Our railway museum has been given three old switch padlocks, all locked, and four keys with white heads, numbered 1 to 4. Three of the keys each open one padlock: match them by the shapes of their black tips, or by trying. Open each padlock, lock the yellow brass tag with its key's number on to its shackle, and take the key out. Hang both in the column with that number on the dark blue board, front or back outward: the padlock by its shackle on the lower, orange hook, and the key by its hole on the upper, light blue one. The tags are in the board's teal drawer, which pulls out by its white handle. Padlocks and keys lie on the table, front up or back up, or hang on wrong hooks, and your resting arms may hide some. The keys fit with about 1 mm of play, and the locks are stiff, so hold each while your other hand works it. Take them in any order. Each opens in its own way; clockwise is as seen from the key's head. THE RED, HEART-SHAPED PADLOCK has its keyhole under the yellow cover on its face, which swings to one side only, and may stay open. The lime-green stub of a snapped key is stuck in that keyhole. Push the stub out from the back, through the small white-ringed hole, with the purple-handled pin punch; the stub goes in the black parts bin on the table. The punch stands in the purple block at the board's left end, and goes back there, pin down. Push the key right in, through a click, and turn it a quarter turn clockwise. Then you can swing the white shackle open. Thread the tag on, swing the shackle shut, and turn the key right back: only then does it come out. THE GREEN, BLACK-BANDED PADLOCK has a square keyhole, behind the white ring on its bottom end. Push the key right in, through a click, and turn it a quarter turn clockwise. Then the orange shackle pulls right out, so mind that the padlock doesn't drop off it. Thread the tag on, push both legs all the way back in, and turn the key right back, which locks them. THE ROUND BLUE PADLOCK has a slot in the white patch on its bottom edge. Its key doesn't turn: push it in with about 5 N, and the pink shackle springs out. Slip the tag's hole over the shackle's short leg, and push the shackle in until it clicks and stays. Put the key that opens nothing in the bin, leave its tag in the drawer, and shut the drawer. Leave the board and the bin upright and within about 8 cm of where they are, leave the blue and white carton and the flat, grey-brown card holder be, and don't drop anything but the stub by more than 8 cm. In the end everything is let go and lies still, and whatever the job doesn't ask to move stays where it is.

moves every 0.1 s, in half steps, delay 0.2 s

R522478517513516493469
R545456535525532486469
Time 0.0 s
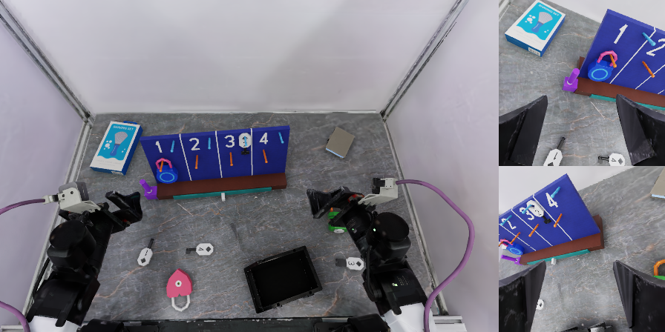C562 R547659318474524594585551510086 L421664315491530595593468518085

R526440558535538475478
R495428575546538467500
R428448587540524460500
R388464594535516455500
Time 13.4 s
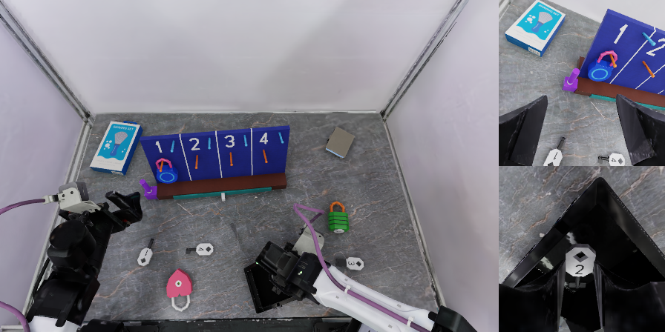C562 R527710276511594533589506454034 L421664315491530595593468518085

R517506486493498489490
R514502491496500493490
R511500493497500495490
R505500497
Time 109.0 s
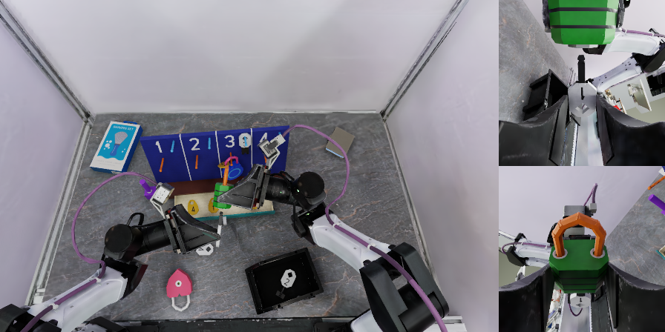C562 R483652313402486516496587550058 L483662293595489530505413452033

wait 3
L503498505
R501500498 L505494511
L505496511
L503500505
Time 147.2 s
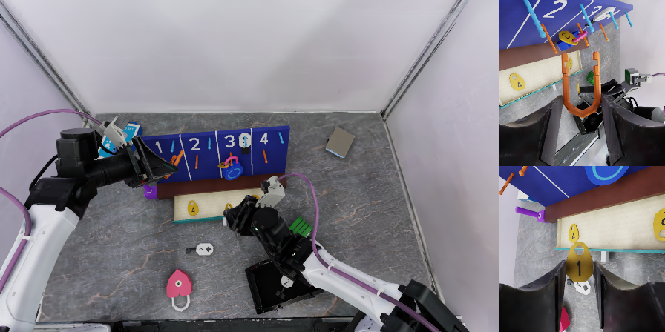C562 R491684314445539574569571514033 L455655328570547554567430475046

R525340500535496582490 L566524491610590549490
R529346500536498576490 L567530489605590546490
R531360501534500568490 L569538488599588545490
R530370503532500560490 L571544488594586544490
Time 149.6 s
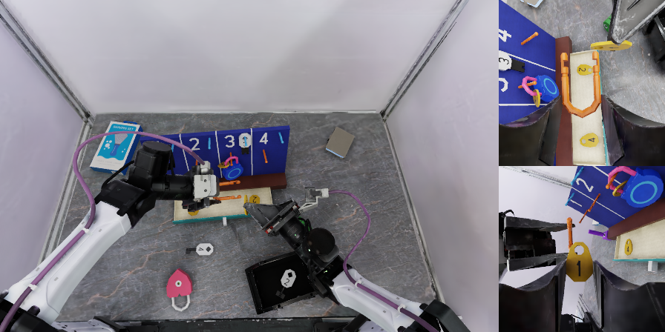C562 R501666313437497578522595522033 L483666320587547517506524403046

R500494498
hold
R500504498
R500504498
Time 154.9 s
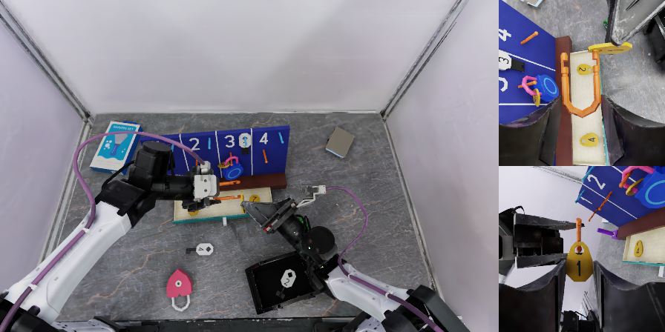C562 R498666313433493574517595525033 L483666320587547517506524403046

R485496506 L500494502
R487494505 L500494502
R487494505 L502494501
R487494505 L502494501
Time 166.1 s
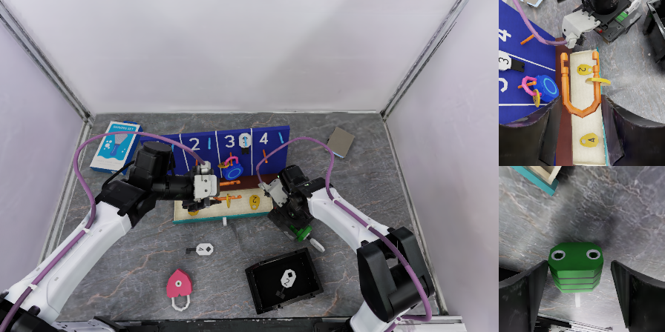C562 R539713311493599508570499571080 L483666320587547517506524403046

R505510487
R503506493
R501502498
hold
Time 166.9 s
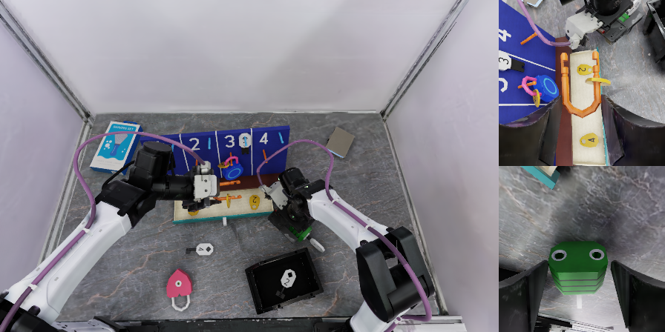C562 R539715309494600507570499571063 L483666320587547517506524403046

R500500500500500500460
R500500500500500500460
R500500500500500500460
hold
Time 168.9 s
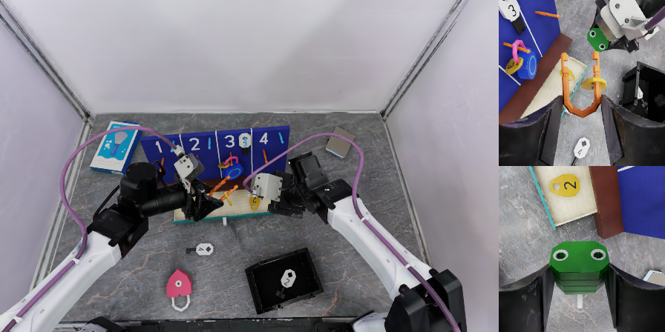C562 R524685327452579538508461592058 L482664315584531545554465424046

R394306514635420551490 L508454480450456417490
R400292494646424553490 L509452477451462413490
R405282479652426553490 L507446476453466410490
R411290451656428552490 L507442476455470410490
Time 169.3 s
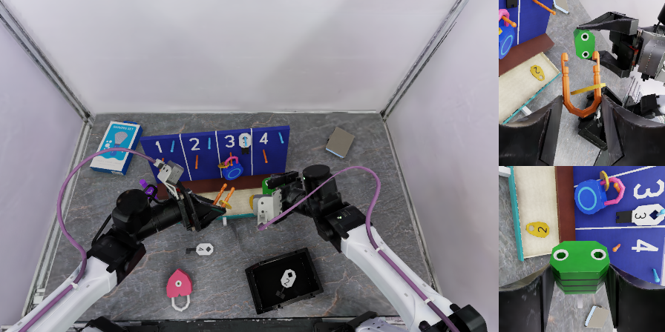C562 R511671328421541546492419558058 L483661307582515555546425452046

R416298429655430550490 L504440472457474409490
R421354424631436544490 L507458468460480423490
R420418422608440533490 L508482463462486435490
R429480441569454521490 L512504464472494459490
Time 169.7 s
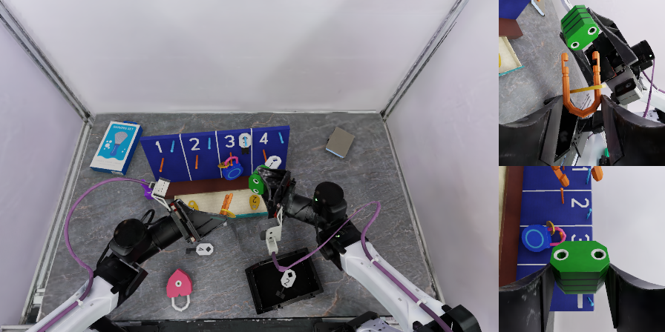C562 R501657324406503534500400510058 L486659299580500559518405476046

R440514461539466509490 L513518468480498476490
R463486474529480510490 L509508494491496486490
R479462480527488510490 L504500516496492491490
R490444484527492510490 L501498533499490494490
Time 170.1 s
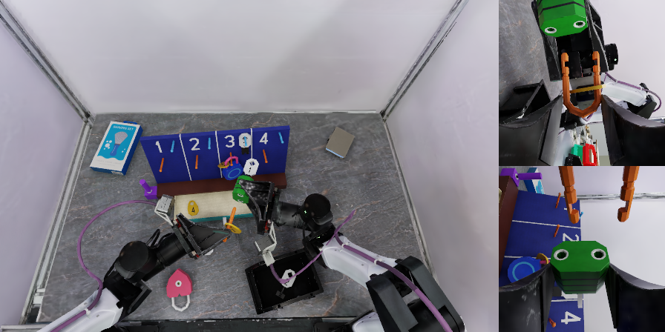C562 R493666320402499520501400501058 L489661292582498557507401487046

R493446485525492511490 L500498537501488496490
R493452485523494509490 L500490535503490495490
R493454485520494508490 L499482529505490495490
R493460489518494506490 L498478525507490494490
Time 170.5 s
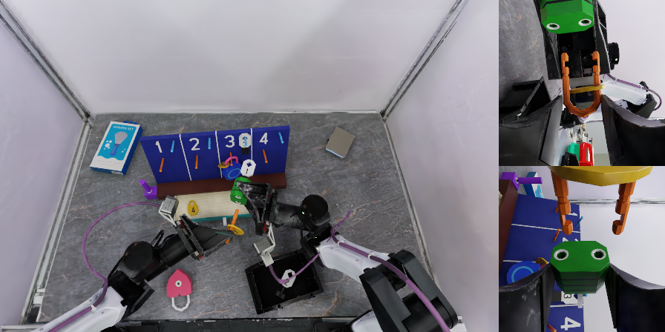C562 R492665320402496518503400497058 L490664293582501557508401490046

R494468491513496505490 L495480524507490494490
R497472497509498504490 L495484524507490494490
R498476500507500504490 L495482524507490494490
R499482502 L495484522505490495490
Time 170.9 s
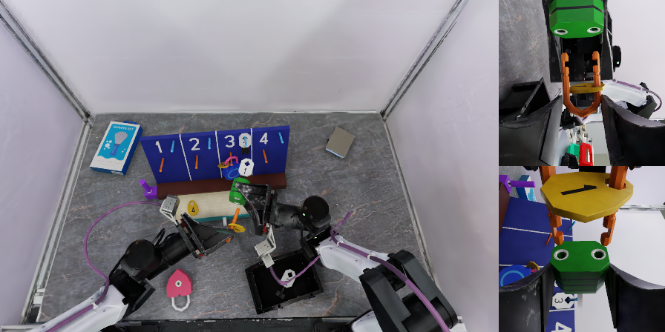C562 R492662318401494515505401491058 L490663294582500557507401489046

R499486504 L496488517503492497490
R499492504 L496494509501494498490
L497500505
L499504502
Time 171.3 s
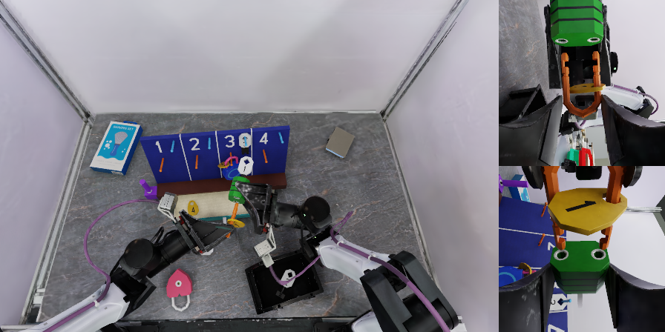C562 R491659318401492515507401488058 L490660297580496560505401486046

L500506500
R500504502 L501508498
R500504500 L501506498
L501506498
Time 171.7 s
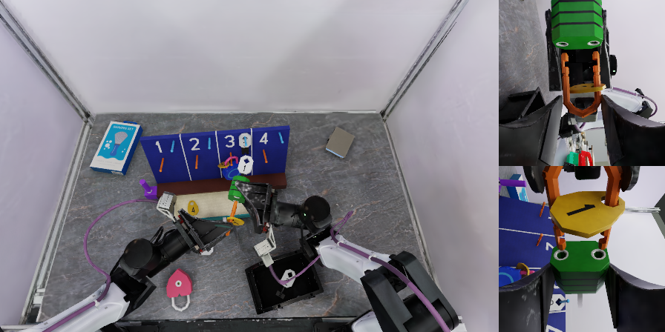C562 R491659318401491515507401488058 L490661297579496561505401487046

L501504498
L501504498
L500504498
hold
L499502504
L500502508
L501502512
L500498510
L503490503
L504484499503504497490
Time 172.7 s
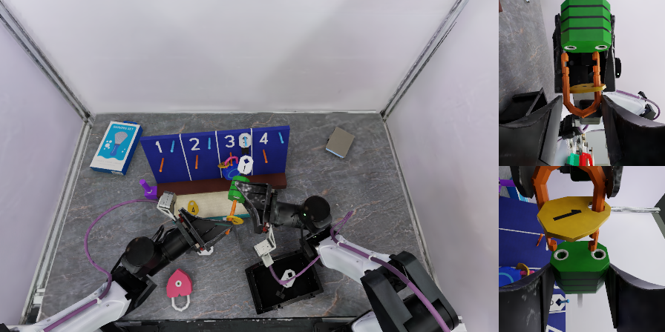C562 R491659318401491515507401488058 L489663299579499562507401489046

L504482499503504497490
L504482499503504497490
L501486498
L501494498
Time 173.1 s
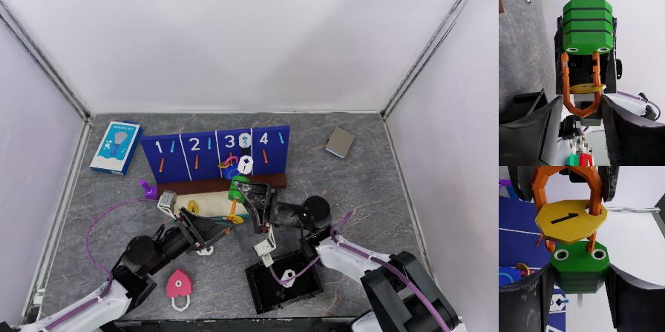C562 R491659318401491515507401488058 L490661299579497561506401488046

hold
hold
hold
hold
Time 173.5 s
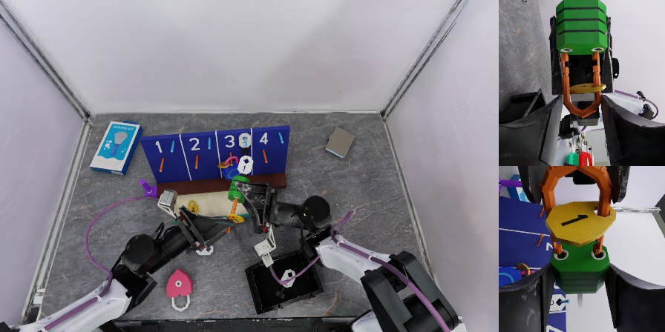C562 R491659318401492515507401489058 L490661299580497560505401488046

hold
L499496502
L499496506
L500494510
L503496514
L505502511
L504506509
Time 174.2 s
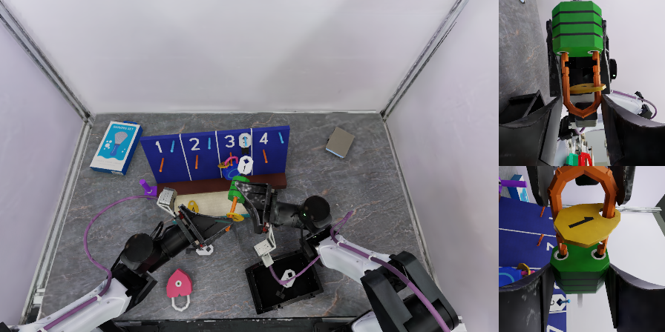C562 R491659318402492515507401489058 L490660300580496560505401487046

L502504508
L499504506
L499504506
L499504506
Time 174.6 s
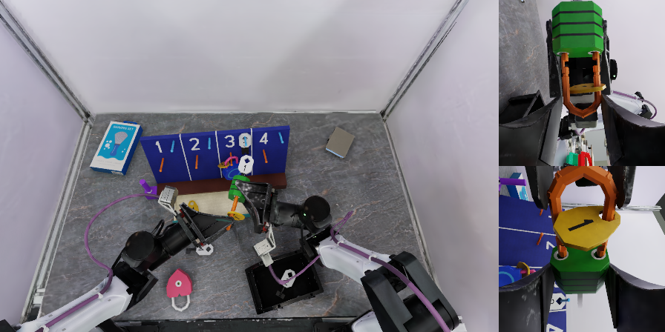C562 R491659318402492516507401489058 L490660300580496560505401487046

L501504504
hold
hold
hold
hold
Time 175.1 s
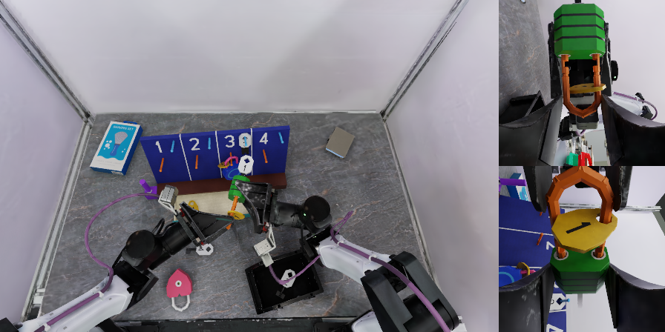C562 R491659318402492515507401489058 L490660301580496560505401487046

L502500510
L504500518
L506498525
L506498527
L505496519
L504496518
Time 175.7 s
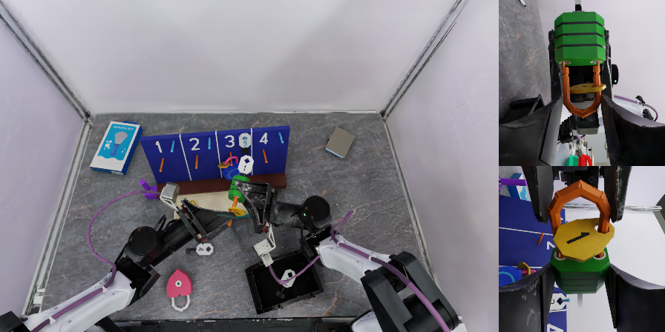C562 R491659318402492516506401489058 L491660304579497561505401488046

L503496514
L504496518
L504496518
L505496519
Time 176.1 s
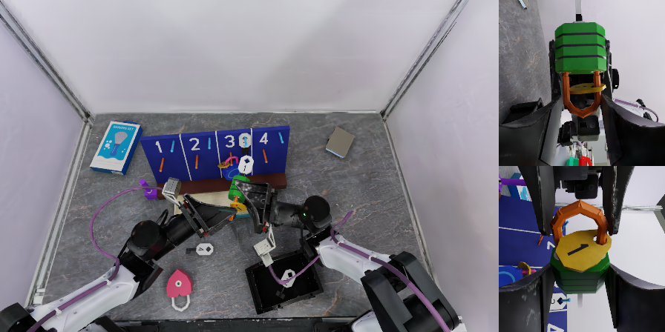C562 R492659319402492516506401489058 L492660306580497560505401488046

R497500495 L505494521
R496500491 L502496518
R496500493 L500498510
R497500497
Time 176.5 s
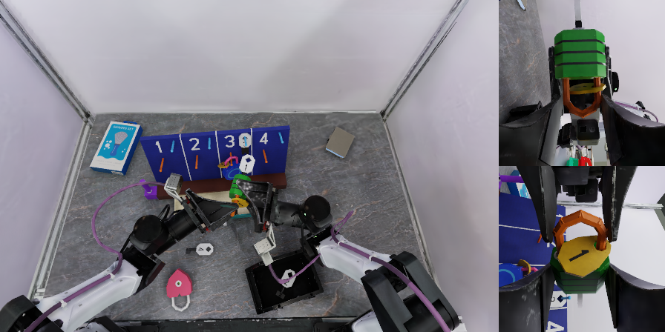C562 R492660319402492517506401489058 L492660309580497560505401488046

R497500497
R497500497 L499498502
R497500497 L499498504
R497500497 L499498502
R497500497
R497500497
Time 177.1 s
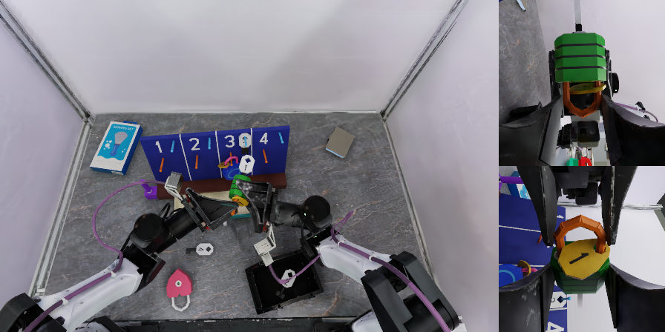C562 R492659319402492517506401489058 L492660309580497560505401488046

hold
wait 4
L500500502500498500521
L500498502500498500521
L500498502500498500520
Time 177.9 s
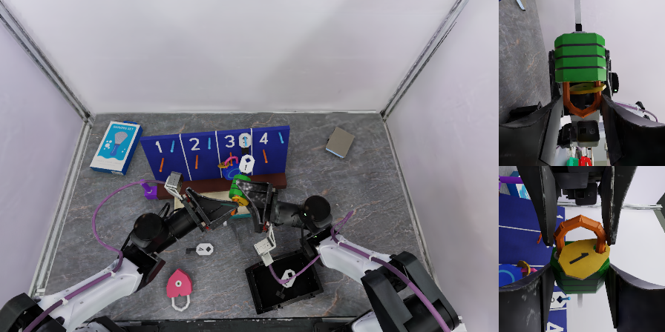C562 R491659318401492515507401489058 L492659309580496560505401487055

R509502512500506500490 L500506498
R512502518498508499490 L499508496
R512502518498508499490 L499508496
R510502516498508499490 L499508496
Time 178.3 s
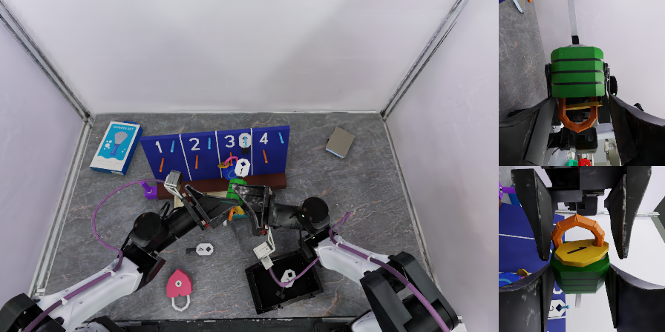C562 R490659316401492512507401488058 L492659310580496560504401487066

R509502514498506499490 L500508498
R509502512498506499490 L500508498
R507502511 L499508496
R504500507 L501508496
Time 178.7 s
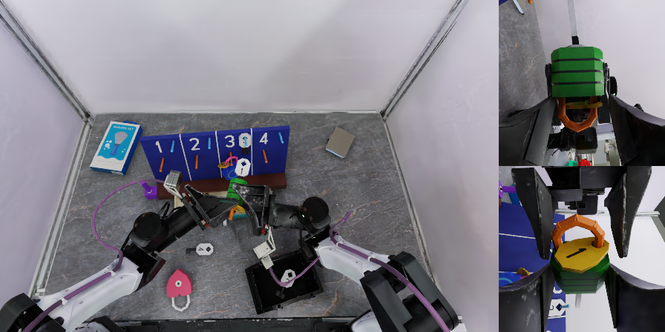C562 R490659317401492513507401489058 L492659310579496561505401487066

R501496504 L501508496
R501494504 L499508496
R503492503 L499508496
R503492503 L499506496
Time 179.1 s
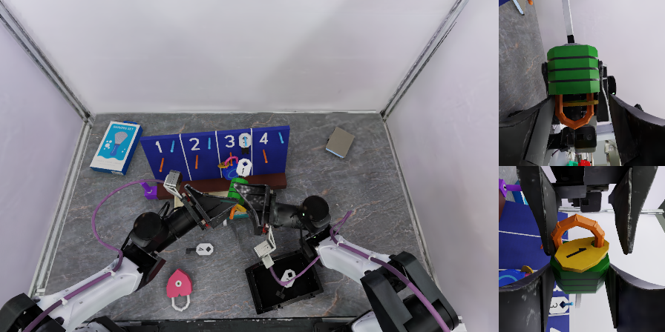C562 R491661317401493513505401491058 L492659310579496561505401487066

R503490503 L501504496
R500490502
R500492500
R500492500
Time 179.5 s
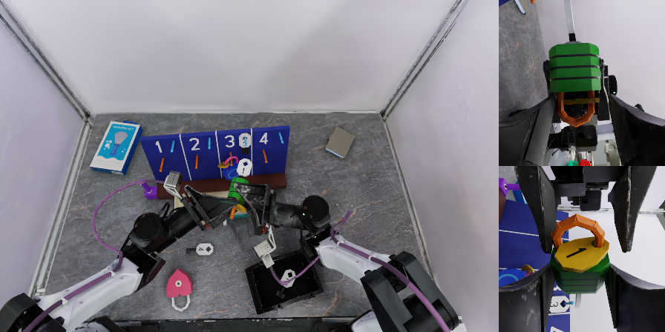C562 R491661317401493514505401490058 L492659310579496561505401488066

R500494500
R498496500
L477502481
L452504462
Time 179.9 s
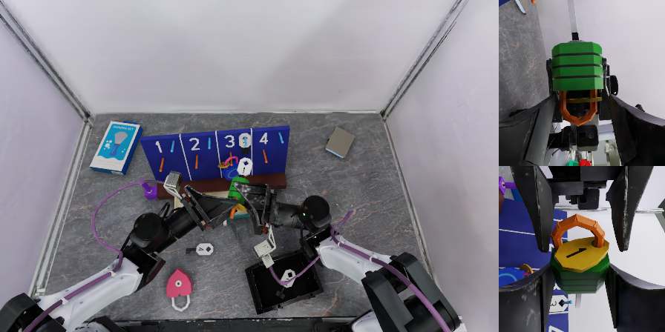C562 R491660317401493514506401490058 L492659310579496561505401488066

R503490503484502510490 L456516461502504508488
R506486507465504518490 L474518469506508515488
R510502510429504529490 L484532483509508529491
R514520507397504536490 L477552489509504541500
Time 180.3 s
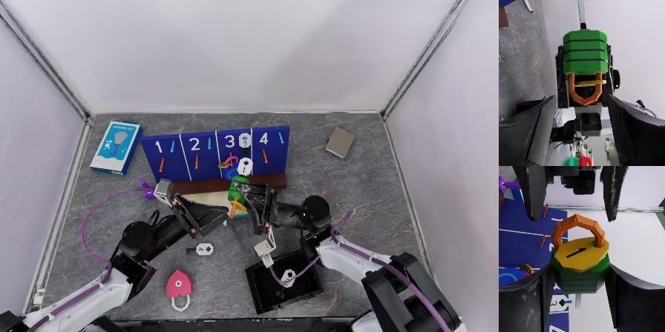C562 R492659318402491516509400498058 L486662305579499561509401488055

R516544500370502540490 L461538493517500547500
R516564496354500542490 L453522492526498549500
R513564495349498547490 L455514494528498551500
R511556493350498551490 L458508495529498553500
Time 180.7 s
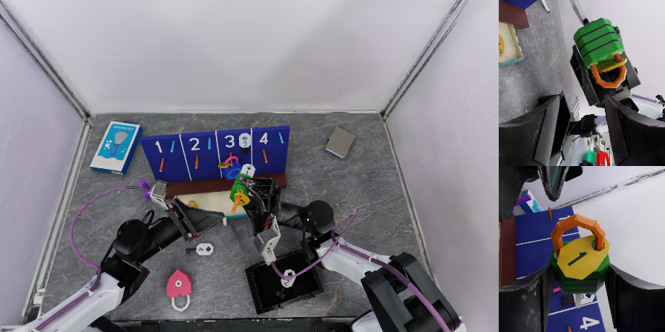C562 R493662319404486524523412541058 L481666304578509562526405482055

R511548495349500557490 L465504500530498557500
R510546500350500559490 L466498506530496559500
R511540504350500563490 L467498510531496563500
R512536507351500565490 L468502512529496565500
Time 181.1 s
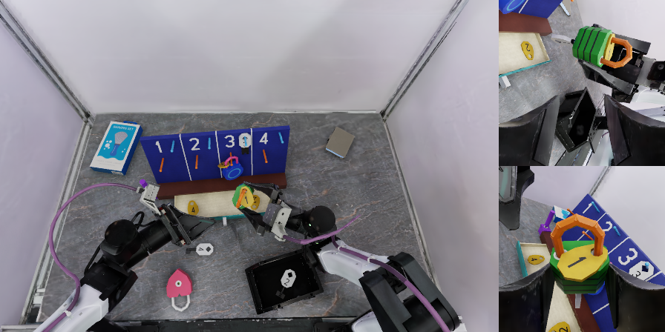C562 R495667318408484536540473588058 L475666303574520565550419468055

R510532510354502569490 L472504511528496569500
R509528510355504573490 L477502505526500570500
R507526515355506575490 L482500504527502574500
R506526519356508576490 L481498506526502576500
